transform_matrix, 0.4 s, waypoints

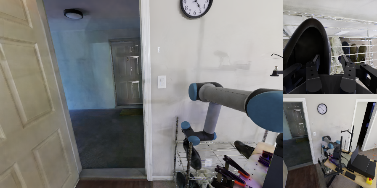R 545 -286 -269, -5 -45 -89, -63 -68 37, 45. Camera 77 637 519, 78 -56 -27, -59 -81 -4
matrix: 0.775 -0.631 -0.048 0.545 -0.581 -0.680 -0.447 -0.286 0.249 0.374 -0.893 -0.269; gripper: 0.045

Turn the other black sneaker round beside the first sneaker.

matrix: 0.775 -0.631 -0.048 0.553 -0.581 -0.680 -0.447 -0.252 0.249 0.374 -0.893 -0.161
